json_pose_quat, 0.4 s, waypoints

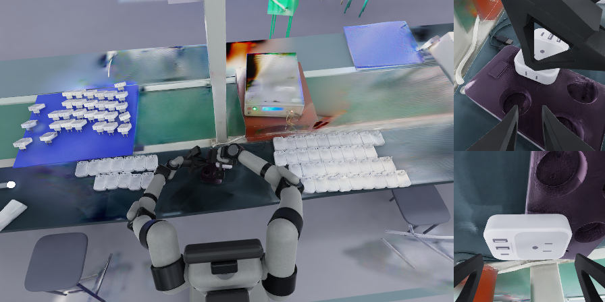R 555 -23 88, 35 -7 -93, 22 98 1, 90. L 559 72 69, 20 -84 -50, -97 -22 -1, 24. Camera -138 -11 1255, 54 -2 -84, -7 -100 -2
{"right": {"position": [0.555, -0.023, 0.088], "rotation": [0.180, 0.110, 0.977, -0.016], "gripper": 0.090}, "left": {"position": [0.559, 0.072, 0.069], "rotation": [0.309, 0.677, -0.541, 0.392], "gripper": 0.024}}

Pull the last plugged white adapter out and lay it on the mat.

{"right": {"position": [0.559, -0.025, 0.072]}, "left": {"position": [0.559, 0.072, 0.065], "gripper": 0.000}}
